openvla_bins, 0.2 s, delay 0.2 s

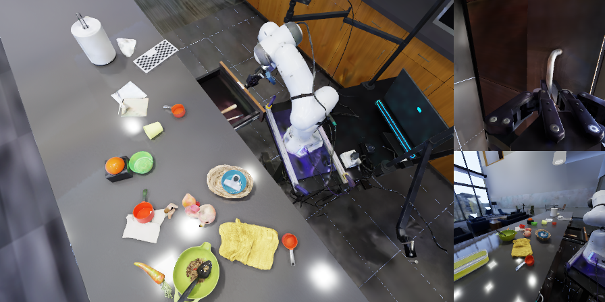R 127 -428 1553, -70 64 32, -47 -8 -88, 10. Camera 1119, 0 -43 -90

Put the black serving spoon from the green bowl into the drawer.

128 128 128 128 128 129 87
